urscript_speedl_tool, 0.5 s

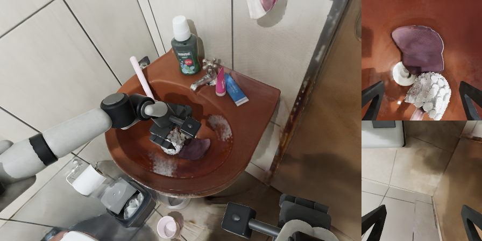R 95 477 22, 3 100 2, 38 -3 92, 89. L -123 601 325, 24 97 -7, -54 8 -84, 89. Camera 559, -17 83 52, 98 20 0

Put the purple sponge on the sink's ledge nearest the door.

speedl(in_tool([0.000, 0.000, 0.000, 0.00, 0.00, 0.00]), a=5) # right
rq_move(2) # right
speedl(in_tool([0.008, 0.008, 0.095, -0.05, 0.00, -0.02]), a=5) # left
rq_move(0) # left
